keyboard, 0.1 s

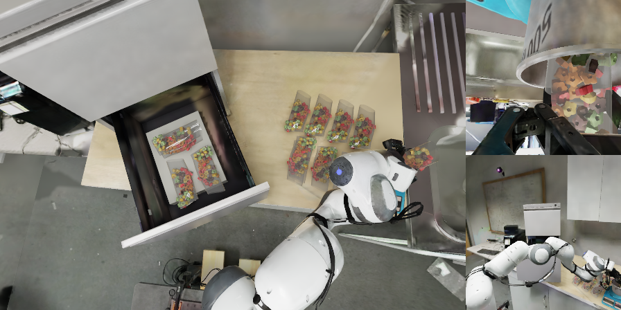R 460 826 179, 80 57 20, -22 -3 98, 60. Camera 952, -11 96 25, 99 11 0

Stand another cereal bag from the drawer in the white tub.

> d1 w1 z2
